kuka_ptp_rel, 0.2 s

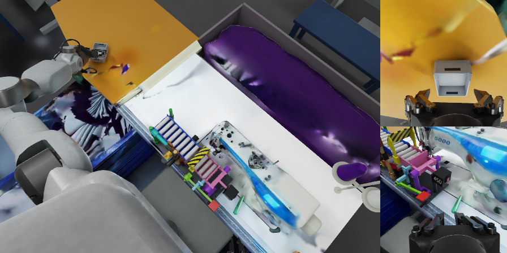R joints -4 -9 -107 132 36 14 18, 203 -197 123, 55 51 -66, 68 -74 0, 23. L joints 75 -22 -17 -50 93 -7 -2, 345 858 46, 55 45 -71, -63 78 0, 89. Camera 137 -34 1086, 24 25 -94, 73 -69 0

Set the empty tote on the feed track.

R: GRIP(23.4)
L: PTP_REL {A1 -7.59, A2 -2.76, A3 3.15, A4 6.04, A5 4.40, A6 -1.11, A7 -2.60}
L: GRIP(89.3)
